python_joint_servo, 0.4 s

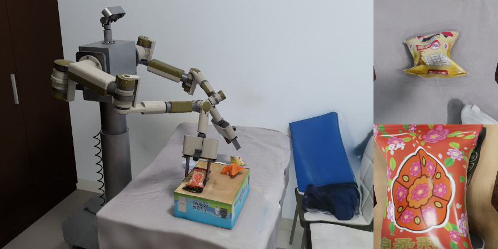R joints -14 75 -67 -112 -98 -37, 573 -294 171, -1 -34 -94, -100 1 1, 82. L joints 18 86 -58 136 -86 76, 618 202 126, 37 38 -85, 71 -70 0, 83. Camera 1032 -1676 937, -32 88 -34, 94 34 0
right.servo_j([-0.236, 1.313, -1.168, -1.959, -1.715, -0.638])
right.gripper.move(0.082)
left.servo_j([0.309, 1.492, -1.007, 2.373, -1.508, 1.324])
left.gripper.move(0.083)

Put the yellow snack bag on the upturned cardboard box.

right.servo_j([-0.168, 1.340, -1.302, -1.943, -1.773, -0.456])
right.gripper.move(0.083)
left.servo_j([0.414, 1.583, -0.752, 2.429, -1.400, 1.292])
left.gripper.move(0.077)
